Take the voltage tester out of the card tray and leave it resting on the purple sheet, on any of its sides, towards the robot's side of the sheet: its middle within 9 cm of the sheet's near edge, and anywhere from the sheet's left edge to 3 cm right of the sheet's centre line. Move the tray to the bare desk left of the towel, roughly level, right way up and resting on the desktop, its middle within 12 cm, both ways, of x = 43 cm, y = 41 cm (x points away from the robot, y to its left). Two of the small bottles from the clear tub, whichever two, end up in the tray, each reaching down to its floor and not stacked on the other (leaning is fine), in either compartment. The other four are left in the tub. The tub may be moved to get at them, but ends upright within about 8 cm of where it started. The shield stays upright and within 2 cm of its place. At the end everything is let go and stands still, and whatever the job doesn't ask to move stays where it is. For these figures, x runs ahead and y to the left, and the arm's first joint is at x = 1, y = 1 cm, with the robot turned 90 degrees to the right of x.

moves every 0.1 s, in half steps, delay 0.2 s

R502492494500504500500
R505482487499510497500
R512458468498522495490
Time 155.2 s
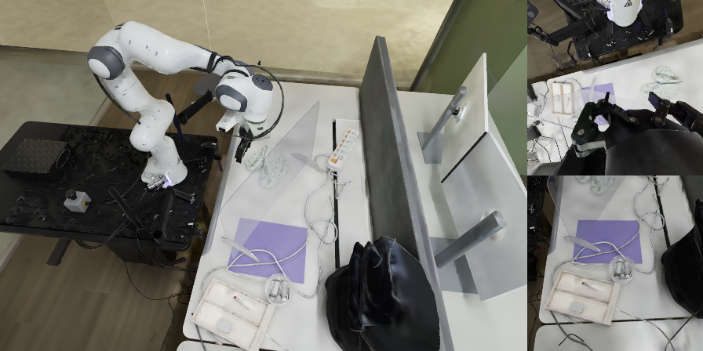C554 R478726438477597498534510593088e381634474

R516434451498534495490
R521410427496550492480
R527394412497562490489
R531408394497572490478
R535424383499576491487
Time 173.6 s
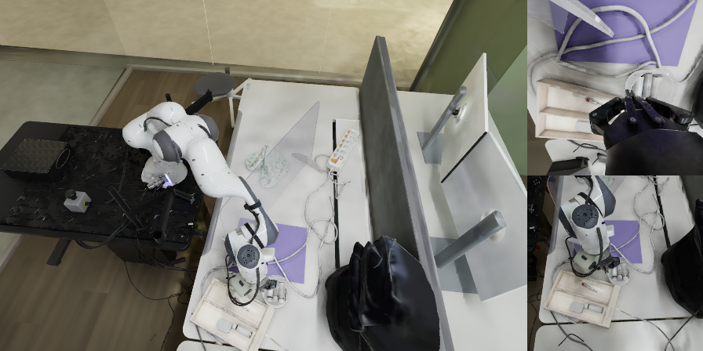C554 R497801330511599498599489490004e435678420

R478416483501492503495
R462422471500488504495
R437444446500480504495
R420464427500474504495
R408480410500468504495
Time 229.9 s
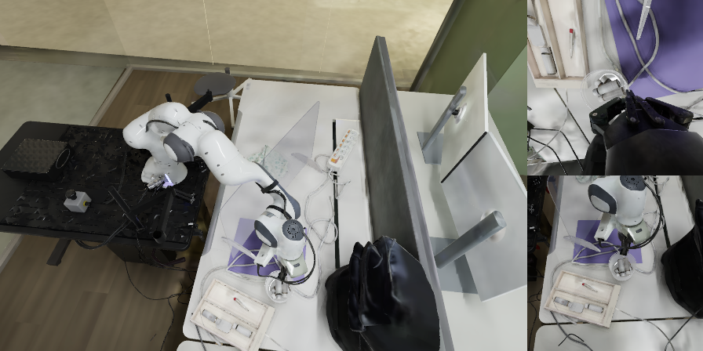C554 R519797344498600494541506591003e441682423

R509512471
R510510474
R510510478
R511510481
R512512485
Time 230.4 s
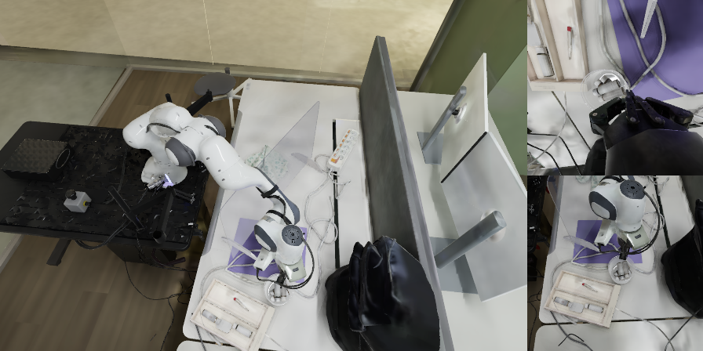C554 R518800342497600494542507591003e442685422

R512514485
R513514488
R513514488
R513514488
R513514488
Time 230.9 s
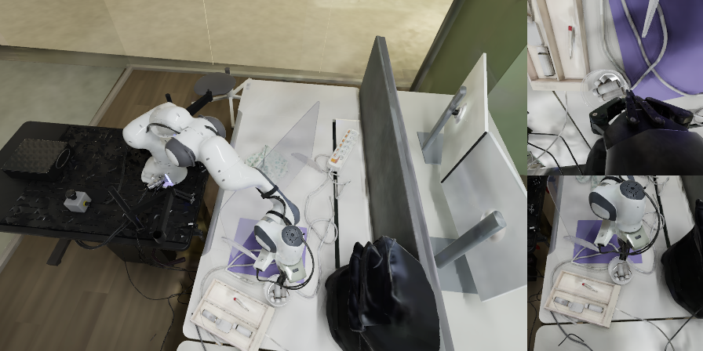C554 R518800341497600494542507591003e442686422

R513514488
R513514488
R513514488
R513514488
R513514488497498503523
R511514487497498503523
R511512489497498503522
R511506489497498503513
R510484491497498503505
R508466495
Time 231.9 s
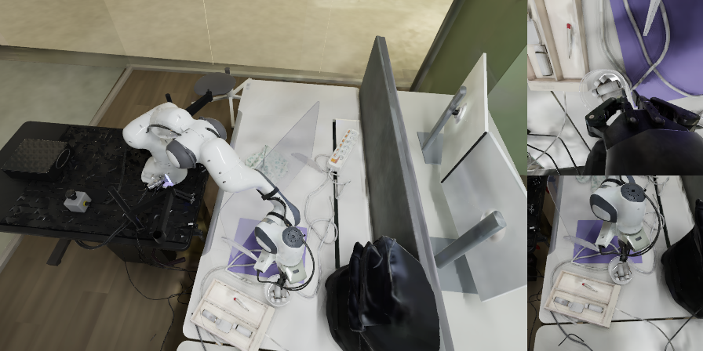C554 R519803340497600493541507591026e442688421

R497442497
R485426499501502503500
R454422487504502501500
R427420473504502500500
R389436454508502496500
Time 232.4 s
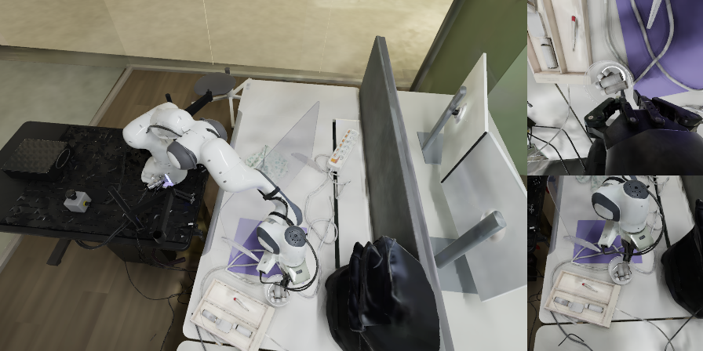C554 R521797337499600490541509591026e441687420

R360452445508500495500
R348466443510500491500
R350472444511500487500
R358478451510498485500
R367478456508498484500
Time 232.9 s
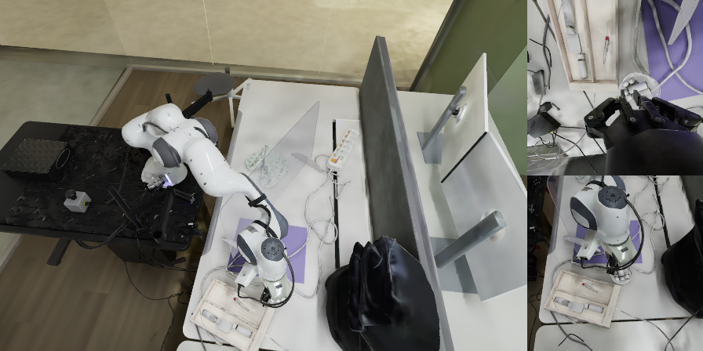C554 R496790318502600492544507590026e430680415

R375490474505498481500
R381500494502498477500
R386518519496496475500
R385530540495496473500
R392532554495496474500
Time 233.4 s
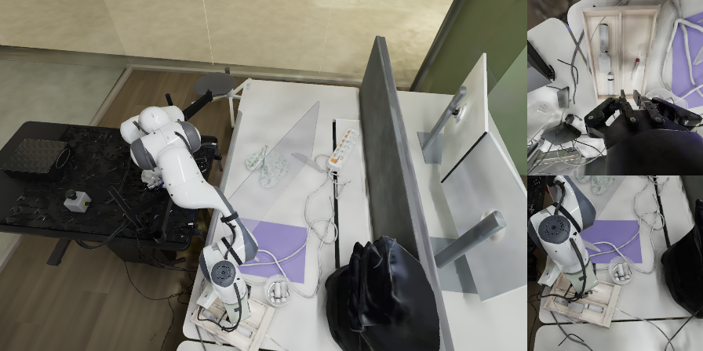C554 R475792307512599491545502589026e418677409

R397530559494496476500
R419514555494496483500
R440502552494496487500
R468486546496498492500
R487478540
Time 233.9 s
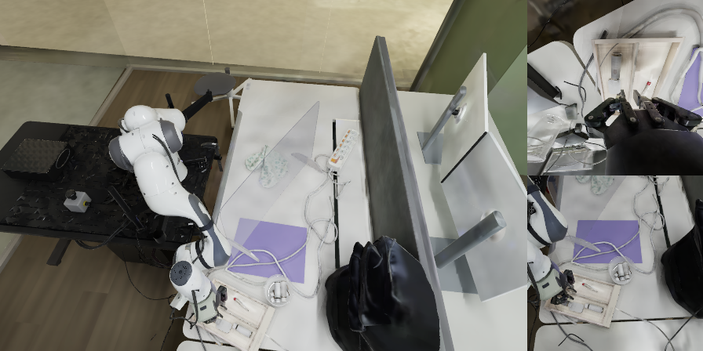C554 R456802310526596486544501590026e406672407

R495474537
R496476533
R493478529
R492480527
R490484526
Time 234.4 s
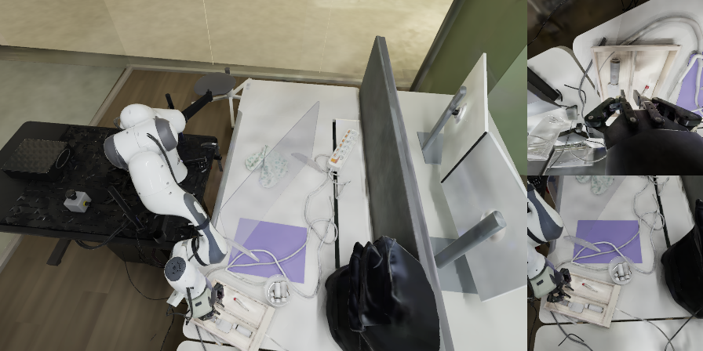C554 R457801311527595486544501590026e404670407

R492492522
R494498517
R496504509
R499506502
R501504496
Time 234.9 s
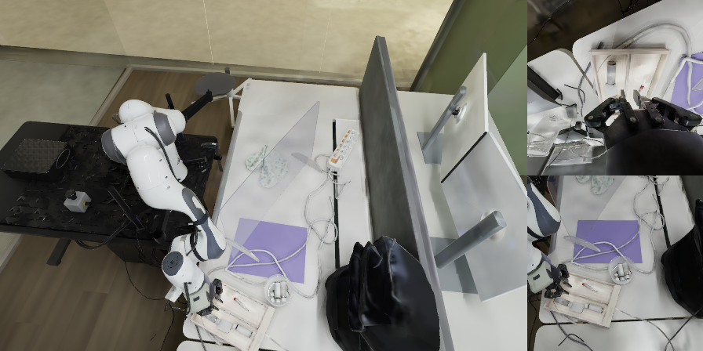C554 R455798315527595486544501590026e403667409

R502504494
R503502493
R505502493
R505502493
R505502493
R503502493
R502502494
R502504494
R501504496
R501506496
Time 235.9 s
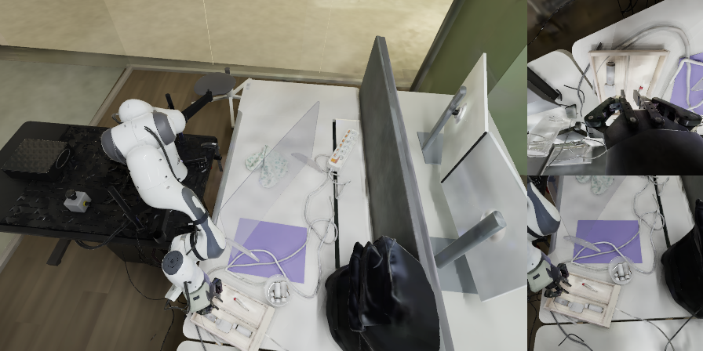C554 R455798315527595486544501590026e403667410

R501504498
hold
hold
hold
hold
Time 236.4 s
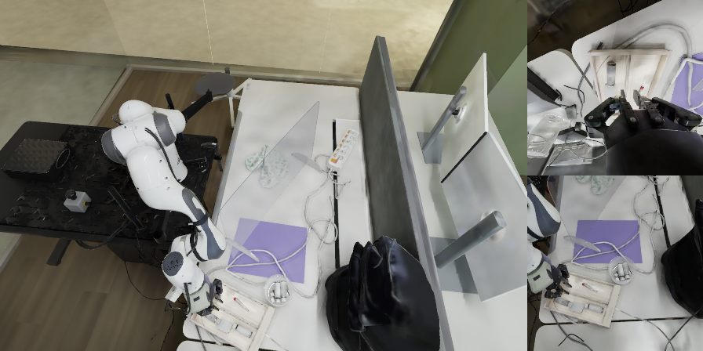C554 R455799315528595486544501590026e403668409

R502508501
R504516500
R510536497
R515554493
R519560490
R519562488
R519554488
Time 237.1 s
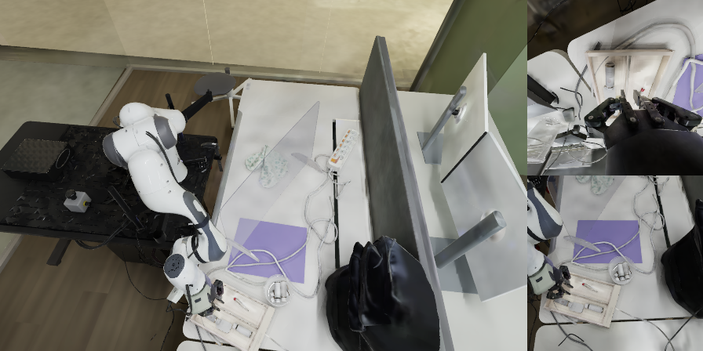C554 R457806315528595487544499590026e404672406

R519546488
R515532489
R512522490
R508512490
R505504493
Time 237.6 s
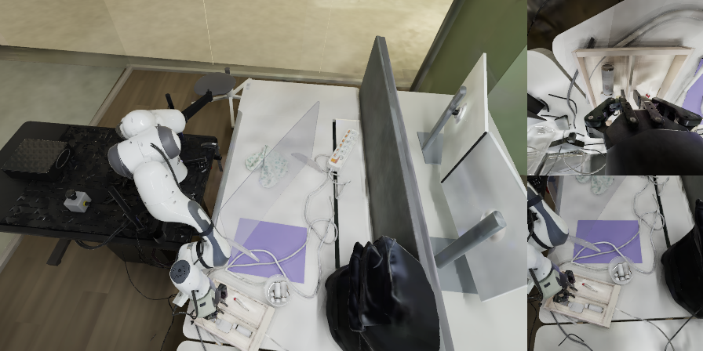C554 R459813314528595487544499590026e406677403

R504502495
hold
R503500499499498502474
R501502498499498502474
R498502499499498502476
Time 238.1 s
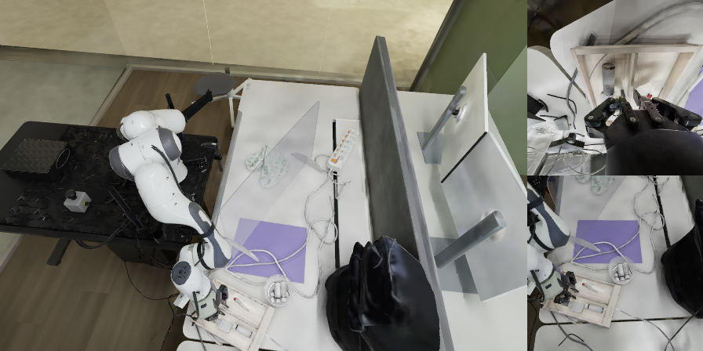C554 R460813313529595487544499590024e406678403

R496502499499498502485
R496500499499500502494
R496500499499500502495
R496500499499500502495
hold
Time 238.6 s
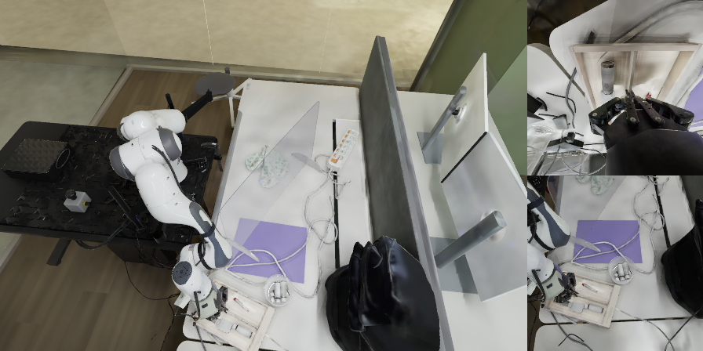C554 R460813313528595487543500590005e406679403

hold
hold
hold
hold
hold
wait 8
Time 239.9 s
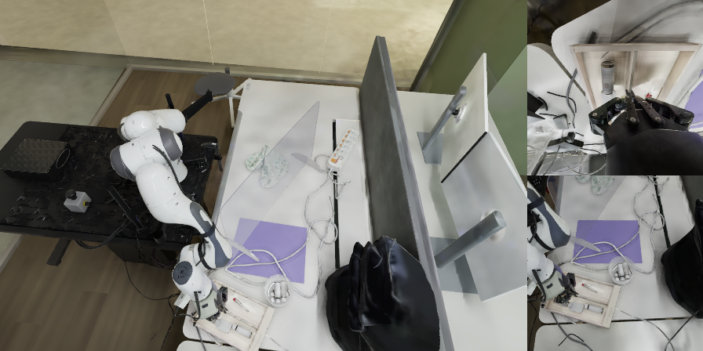C554 R460813313528595486543500590005e406678403

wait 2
R499498502
R497494501
R493478502
R487460500
R482424502
R485390507
R486346520
R485316533505496498495
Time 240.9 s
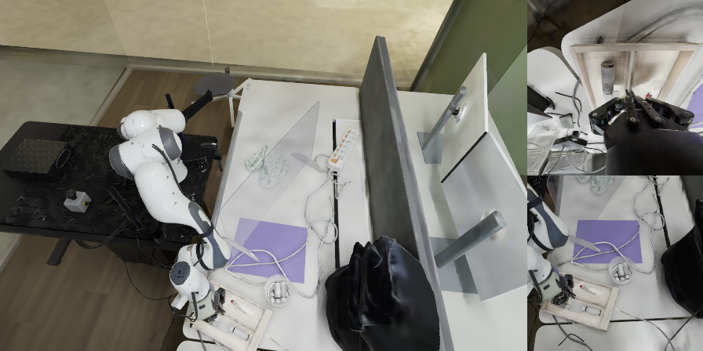C554 R457809310527595484545502589005e405675405

R485290546505496498495
R485278556506496500495
R488274566506496500495
R489274570
R492280572
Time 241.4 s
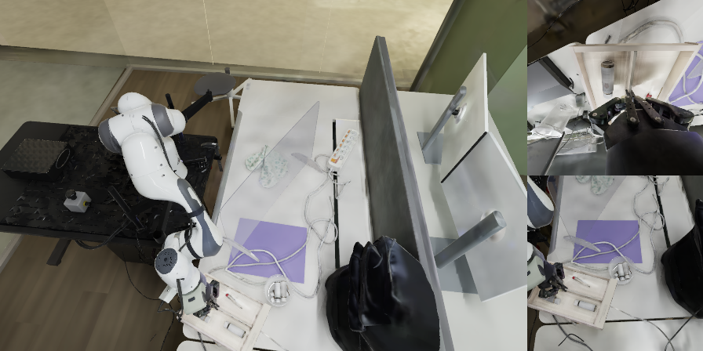C554 R455775311528595485545501590005e401658418

R492284572
R505292577502492501495
R519298580502490501495
R540308586502484501495
R562312590502480501495
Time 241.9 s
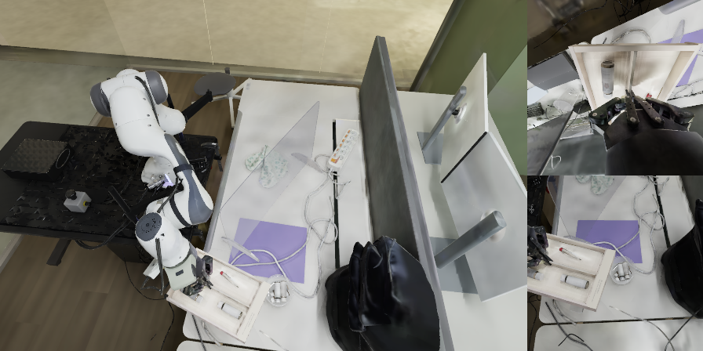C554 R455736320528595486544501590005e397644437

R587328599502474501495
R601340606502470501495
R611370619503466499495
R614392628503464499495
R617424644501460498495
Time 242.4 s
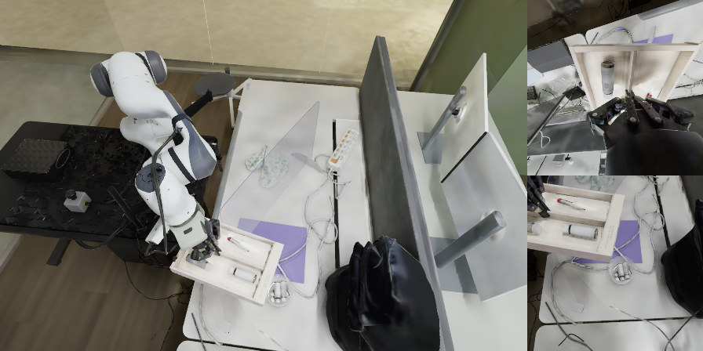C554 R468705336529595490531500595005e396638451

R622444659501456498495
R625464673501452498495
R624478683503448499495
R621486689503446497495
R617490689501446496495
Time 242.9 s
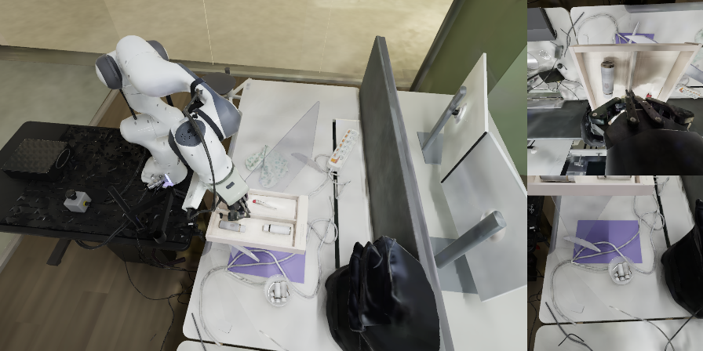C554 R491696363529596497509501600005e398636459

R615490688501446496495
R613488690501446496495
R613486688501446496495
R613486688501446496495
R615484684503446497495
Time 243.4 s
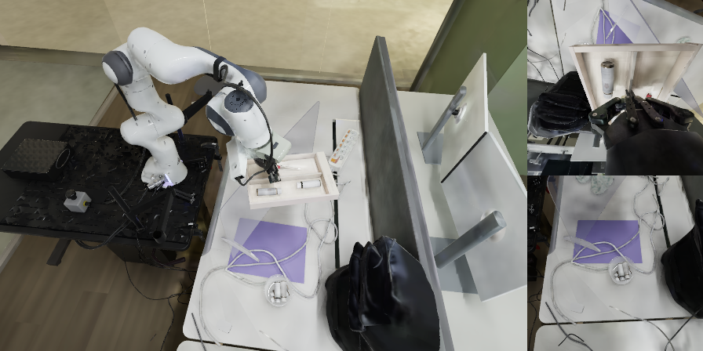C554 R515697396529596505480501598005e400636465

R616482680504446495495
R608482679504444495495
R595486679503444497495
R570486682503444499495
R550486690503444499495
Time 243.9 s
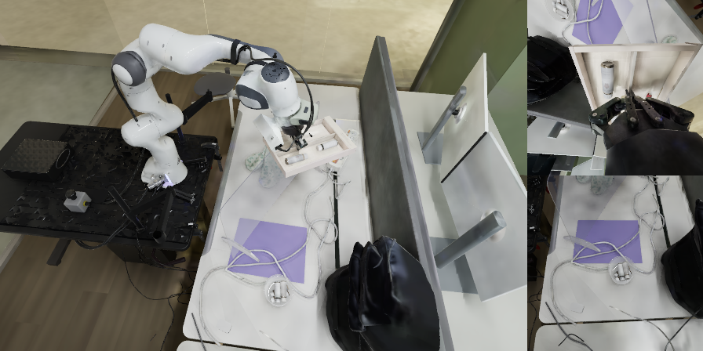C554 R535697433526595514451500587005e404636467

R522486696503444499495
R501486703501444498495
R483486709503446499495
R469486713503446497495
R460488714503446497495
